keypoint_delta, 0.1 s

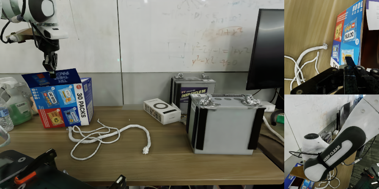R -390 132 657, -17 96 20, -22 -24 95, 0. Camera 424, -1 33 95, 100 2 0

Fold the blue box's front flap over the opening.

R482476561523504477526511469
